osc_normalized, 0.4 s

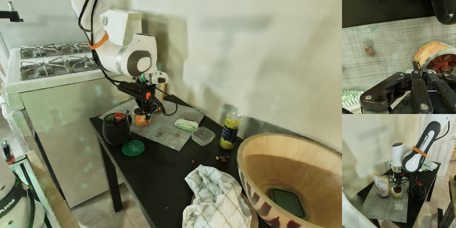R 524 141 52, 0 0 -100, -14 99 0, 5. Camera 102 -418 505, 61 59 -53, 72 -70 4

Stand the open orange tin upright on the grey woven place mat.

[-0.002, 0.000, 0.001, 0.001, -0.006, 0.008, 0.30]
